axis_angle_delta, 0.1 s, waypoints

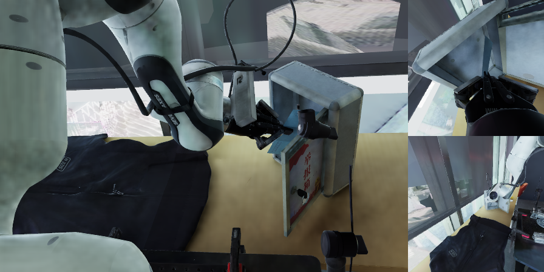R 644 -213 166, 31 -82 -49, -91 -12 -39, 2. Camera -120 -228 739, 77 23 -60, 18 -97 -14

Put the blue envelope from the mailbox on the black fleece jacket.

position: -2.8 4.7 1.1; rotation: 0.43 -0.24 -0.87 1.7; gripper: 0.0
